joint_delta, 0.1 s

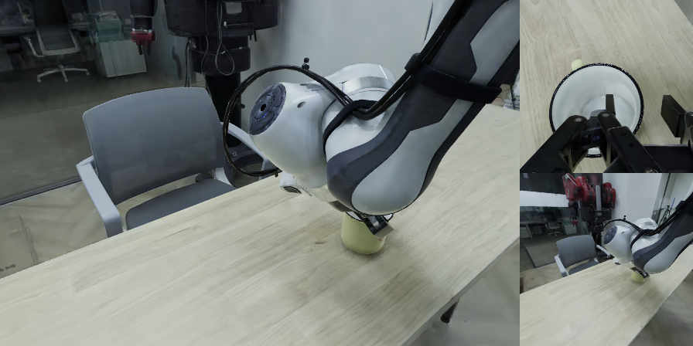R joints 19 43 -12 -111 -43 129 -21, 538 -72 94, -13 -68 -73, -92 35 -17, 46. Camera 287 392 473, 69 -52 -50, -61 -79 -1

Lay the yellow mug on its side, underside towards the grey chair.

R487511498496496537503501
